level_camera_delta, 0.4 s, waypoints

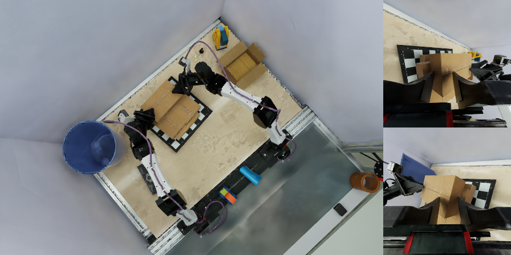R -79 1167 325, -93 36 1, 27 68 68, 49. L -211 1168 196, -7 55 83, 49 -71 51, 48. Camera 1353, 0 99 11, 100 0 0

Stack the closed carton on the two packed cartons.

R523480516498502497499 L493477472499504497499
